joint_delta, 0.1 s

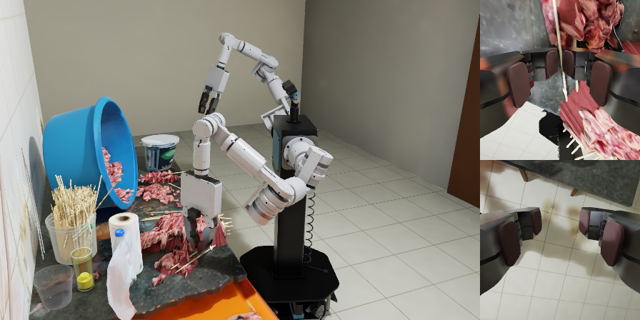R joints 63 48 141 66 -57 96 -17, 445 -468 1037, 34 5 -94, 49 -86 13, 68. L joints -25 32 -12 -79 -97 122 -73, 450 661 819, 5 0 -100, 74 -67 4, 20. Torso joints 20. Base. Head 0 30. Camera 381 1985 1640, -6 -94 -34, -100 6 0

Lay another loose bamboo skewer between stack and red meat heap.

R500500500500500500500505 L497493500510511492513501 B500500500 E500500
